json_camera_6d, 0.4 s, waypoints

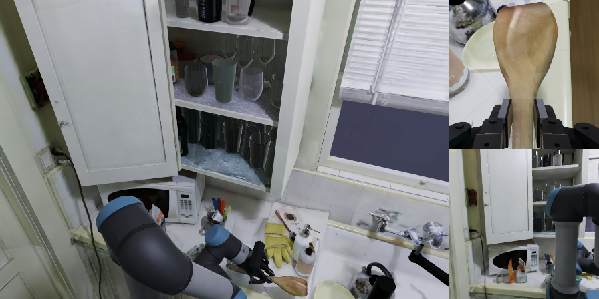R 163 465 1136, 68 63 38, -30 71 -64, 18. Camera 1192, 1 -81 -58
{"arm": {"position": [0.163, 0.465, 1.136], "rotation": [0.669, -0.319, -0.671, -0.303, 0.708, -0.638], "gripper": 0.018}}

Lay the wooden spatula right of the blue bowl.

{"arm": {"position": [0.173, 0.512, 1.190], "rotation": [0.708, -0.364, -0.605, -0.191, 0.726, -0.661], "gripper": 0.000}}
